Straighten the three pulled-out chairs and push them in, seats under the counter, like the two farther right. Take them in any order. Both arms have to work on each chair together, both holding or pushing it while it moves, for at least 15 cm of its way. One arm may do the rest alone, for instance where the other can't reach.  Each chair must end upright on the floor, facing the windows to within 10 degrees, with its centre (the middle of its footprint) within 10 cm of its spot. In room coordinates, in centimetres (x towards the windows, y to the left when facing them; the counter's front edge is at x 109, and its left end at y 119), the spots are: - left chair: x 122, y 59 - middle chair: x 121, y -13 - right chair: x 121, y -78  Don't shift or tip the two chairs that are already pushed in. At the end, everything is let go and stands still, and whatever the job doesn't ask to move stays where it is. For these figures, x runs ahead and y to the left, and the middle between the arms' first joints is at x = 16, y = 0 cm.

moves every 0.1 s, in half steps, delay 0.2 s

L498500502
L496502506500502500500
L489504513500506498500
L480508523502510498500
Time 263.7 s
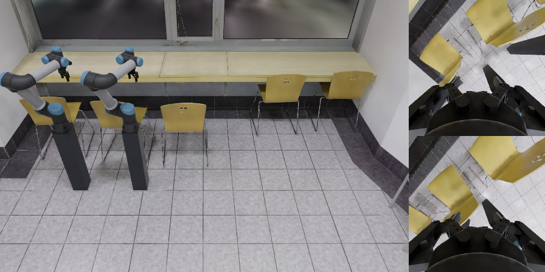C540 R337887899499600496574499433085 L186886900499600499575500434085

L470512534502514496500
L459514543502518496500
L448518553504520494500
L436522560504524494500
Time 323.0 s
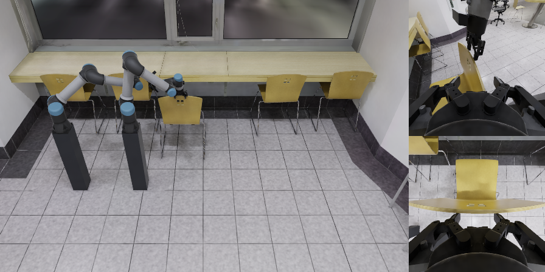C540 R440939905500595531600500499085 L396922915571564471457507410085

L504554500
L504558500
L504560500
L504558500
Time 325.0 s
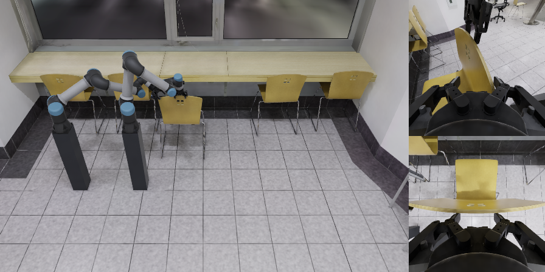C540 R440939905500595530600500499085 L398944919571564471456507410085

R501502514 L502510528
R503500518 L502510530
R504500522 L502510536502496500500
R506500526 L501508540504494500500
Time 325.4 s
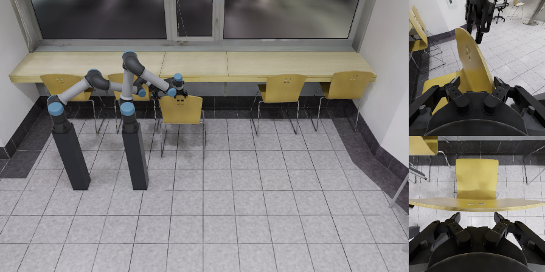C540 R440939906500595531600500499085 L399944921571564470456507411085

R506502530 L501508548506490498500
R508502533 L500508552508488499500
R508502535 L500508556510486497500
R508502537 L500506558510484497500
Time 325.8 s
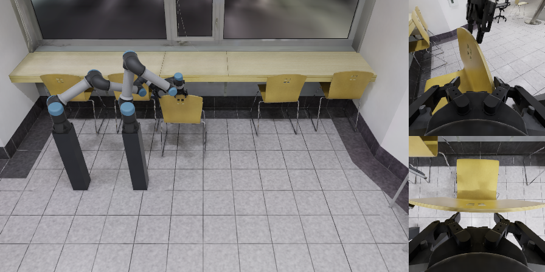C540 R440939910500595531600500499085 L399944925571564472457508410085

R508502537 L500506558510484497500
R507500539 L500506558510484497500
R508500535 L500506552510486497500
R508500535 L500504552510486497500
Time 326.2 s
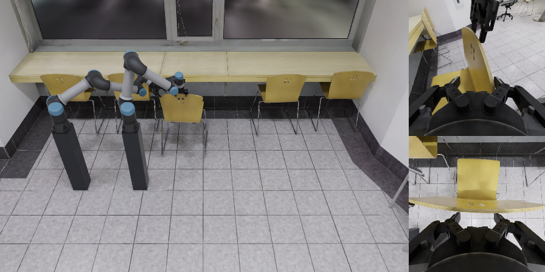C540 R441939914500595531600500499085 L400944931574564479463513408085

R506500536 L500504554512484497500
R505502540 L498504554512484497500
R505502542 L498504556512482497500
R505502544 L498504558512482497500
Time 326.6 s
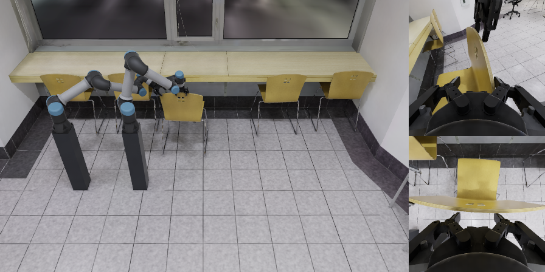C540 R442939919500595531600500499085 L400943937576564487469518407085

R505500542 L498504556512484497500
R505500544 L498504556512484495500
R503500544 L496504554512484495500
R503502546 L496504556514482495500
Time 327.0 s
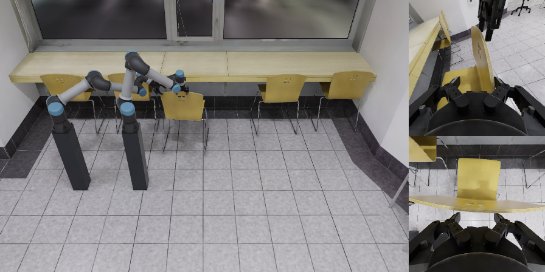C540 R443939923500595531600500498085 L400943942577563495475523406085

R503502548500502500500 L494504556514482495500
R503502548 L494504556514482495500
R501502542 L495504548512484497500
R501500542 L495504548512484497500
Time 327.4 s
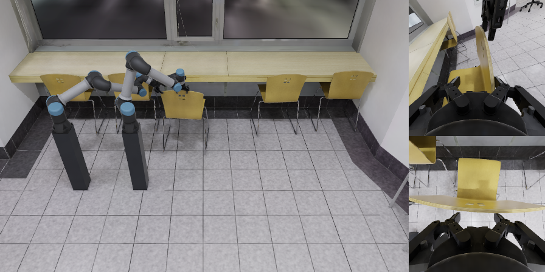C540 R443939929501595531600500498085 L400943949579561503482529406085

R499500542 L495504550512484497500
R499500546 L492504552512484495500
R499500548500502500500 L492504554514484495500
R497500548 L492504556514484495500
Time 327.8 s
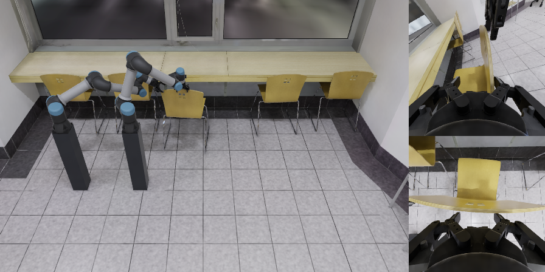C540 R443939934501595531600500497085 L399942954580559512488534407085

R497502546 L492504552512486495500
R497502544 L490504551512486497500
R497502546 L490504551512486497500
R495502546500502500500 L488504553514486497500
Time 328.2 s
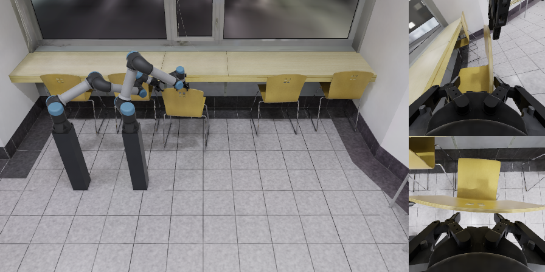C540 R443939939501595530600500497085 L398942960580557520495539408085

R495500548 L488504553514484495500
R495500548 L488504555514484495500
R495500548500504500500 L488504555514484495500
R495502548 L488504555514486497500
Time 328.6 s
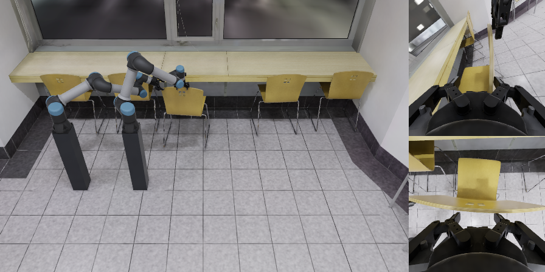C540 R443939945501595530600500496085 L397941965580554528501544410085

R493502548 L488504555514486497500
R493502548 L488504555514486497500
R493502548500504502500 L486504555514486497500
R493502548 L486504555514486497500
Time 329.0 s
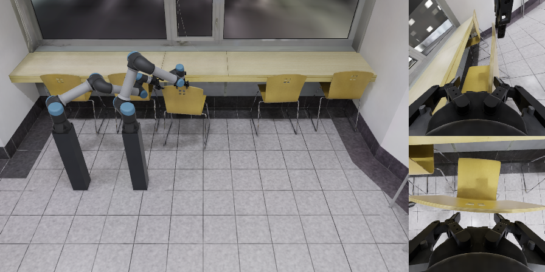C540 R442939950502595531600500495085 L396941972579551535507550413085

R493502548 L486504555516486497500
R493502538 L489506543512488497500
R493502538500502500500 L489506543512488497500
R493502538 L489506543512488497500
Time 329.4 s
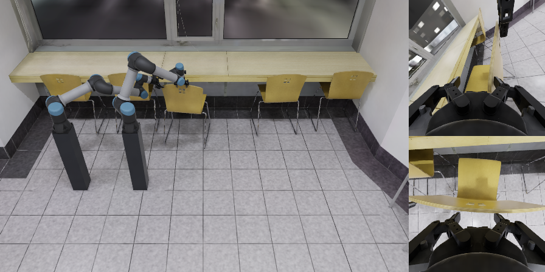C540 R441939956502595531600500493085 L395940978577547543512555417085

R493502542500504500500 L489504547514488497500
R493500546 L488504551514488499500
R493500548 L486504553516488499500
R493500548500504500500 L486504553516486499500
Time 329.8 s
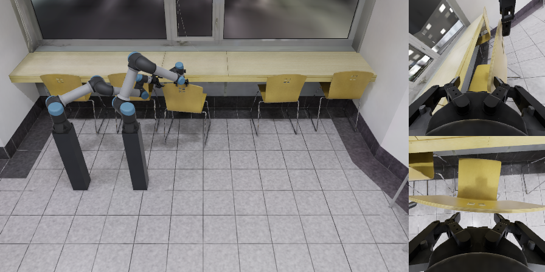C540 R441939960502595531600500492085 L394940982576543549517559421085

R493502538 L489506543512490499500
R496502532 L490506535510492499500
R496502526 L492508528508492499500
R498502522 L493508520504494500500
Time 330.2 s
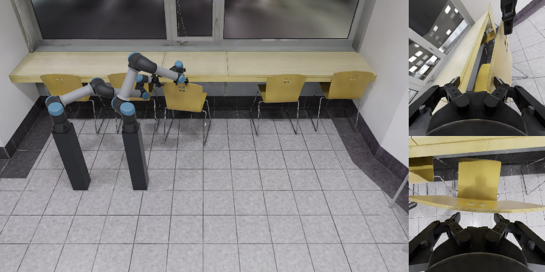C540 R440939966503595531600500491085 L393939988573539555522564426085

R500502522 L493508514
R502502522 L491508507
R502502522 L490510503
R504502524 L486508501
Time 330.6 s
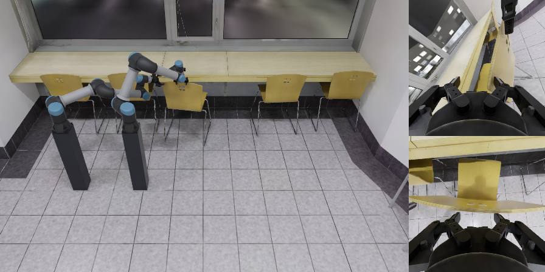C540 R440939968503595531600500490085 L393939990573538557523565428085

R506502528 L482502501
R508502535 L478494500
R511502541500496500500 L476486500
R513502545 L474482498
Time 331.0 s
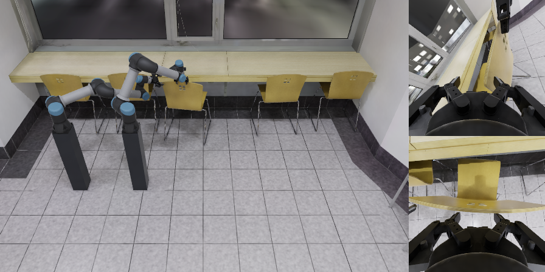C540 R441939971503595531600500490085 L391940990572538558523565428085

R513502547 L474480498
R513500549 L474478498
R513500549 L474478498
R513500549500496502500 L474476498
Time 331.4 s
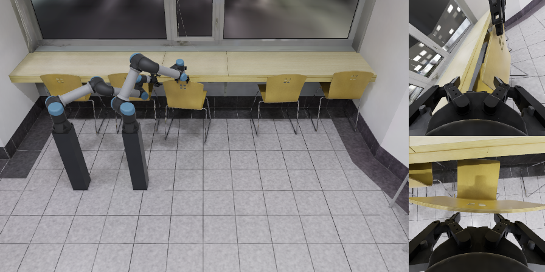C540 R442939976503595530600500491085 L388939990572539558523565428085

R513502547 L474478498
R513502547 L474478498
R513502547 L474478498
R513502547500496500500 L474478498
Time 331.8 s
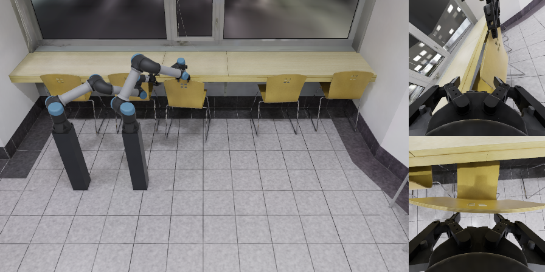C540 R444939982502595530600500492085 L385937990572539558523565428085

R515502549 L474478498
R515502549 L474476498
R515500549500496500500 L474476498
R515500549 L474476498
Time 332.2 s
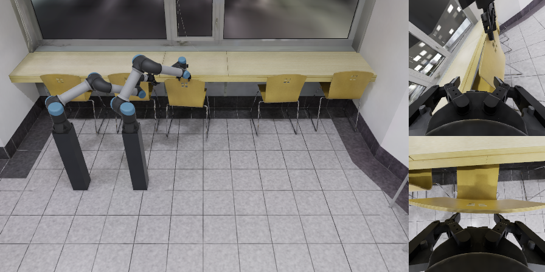C540 R446939987502595530600500493085 L382934989572539558523565428085

R515500545 L476478498
R515502545500496500500 L476478498
R515502547 L474478498
R515502547500496500500 L474478500
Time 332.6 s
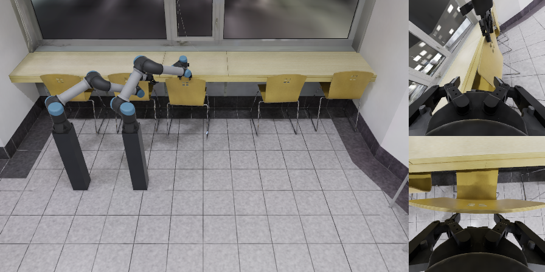C540 R448939993502595530600500494085 L379932989572539558523565428085

R513502549 L474478500
R513502549500494500500 L474478498
R513502549 L474478498
R515502549 L474478498
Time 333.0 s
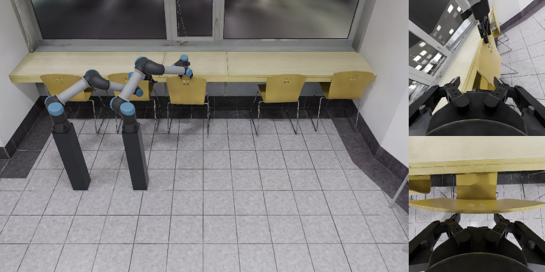C540 R450939998502595530600500496085 L376930989572539558523565428085

R513502547 L474478498
R513502547500496502500 L474478498
R513502547 L474478498
R515502547 L474478498
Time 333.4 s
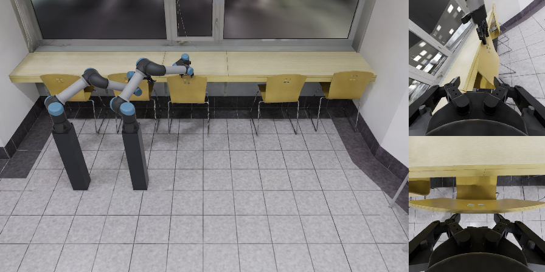C540 R452939999501595530600500497085 L373927988572539558523565428085

R515502547500496500500 L474478498
R515502547 L474478498
R515502547500496500500 L474478498
R515502547 L474476498
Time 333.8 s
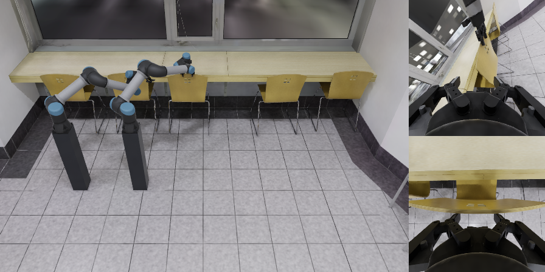C540 R454939999500595530600500498085 L370925988572539558523565428085

R513502545500496500500 L474478498
R509482519 L470460500
R505460492 L466442500
R492434463 L464424502
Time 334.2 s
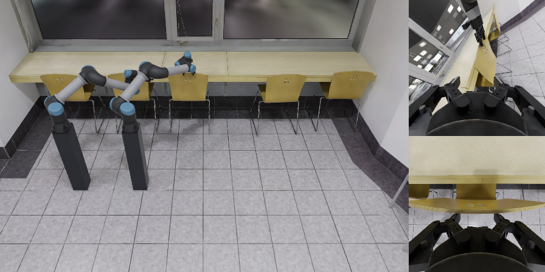C540 R456939999500595530600500500085 L367923987572539558523565428085

R484410443 L460412501
R477394428 L460408501
R471386420 L458406501
R470382418 L458404501
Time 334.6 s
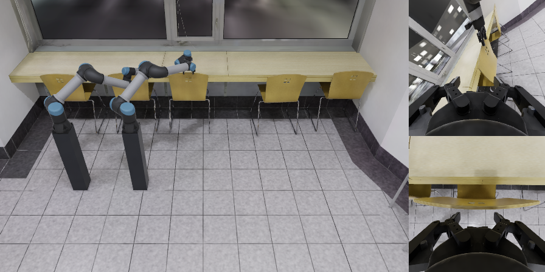C540 R455932999500595530600500501085 L363913987572538558524565428085

R468380416 L456404501
R474408434 L466426500
R483436453 L476450500
R490462469 L486472501
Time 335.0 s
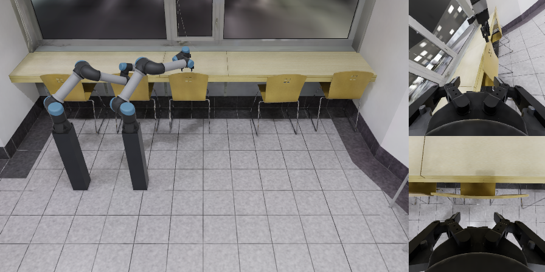C540 R452920999500595530600500501085 L359903987572538558524565428085

R495478482 L492486501
R499488488 L496494502
R501492492 L498496502
R500496496
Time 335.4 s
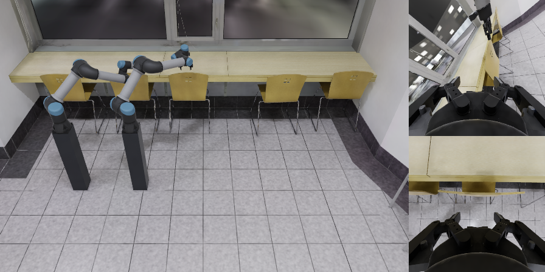C540 R450914999500595530600500501085 L356899987572538558524565428085

hold
hold
R500504502
R500504502
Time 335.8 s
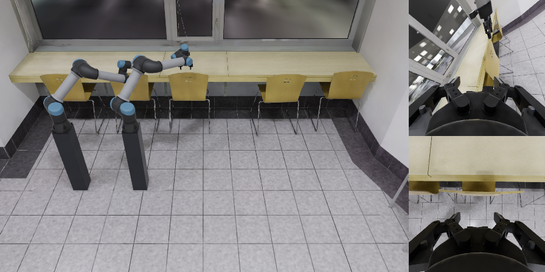C540 R450913998500595530600500501085 L356898988572538558523565428085

R500504502
R500504502
R500504502
R500504502
R500504502
R500504502
R500504502
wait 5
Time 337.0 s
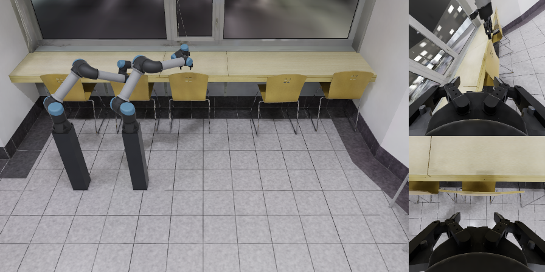C540 R450913998500595530600500501085 L356898988572538558523565428085

hold
hold
hold
hold
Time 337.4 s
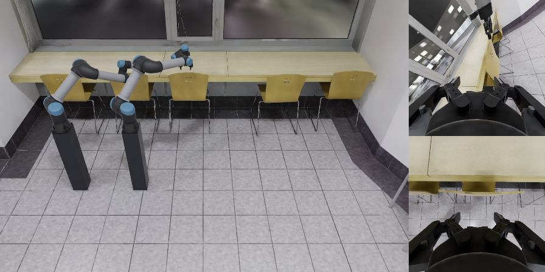C540 R450913998500595530600500501085 L356898988572538558523565428085

hold
hold
hold
hold
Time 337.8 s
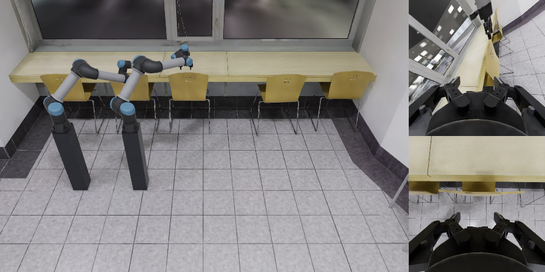C540 R450913998500595530600500501085 L356898988572538558524565428085

hold
hold
hold
hold
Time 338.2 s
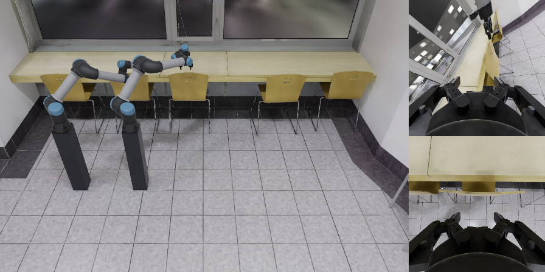C540 R450913998500595530600500501085 L356898988572538558524565428085

done
